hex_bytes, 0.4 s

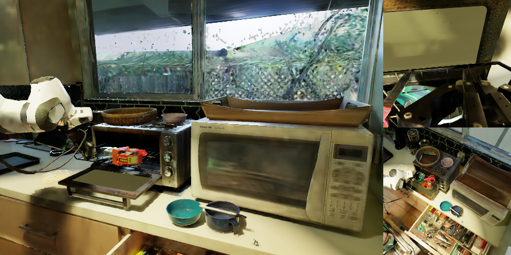R -417 285 898, 11 88 47, -91 -11 40, 3. Camera 436, 0 19 98, 100 1 0

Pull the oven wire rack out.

7F880B800802810804FFF
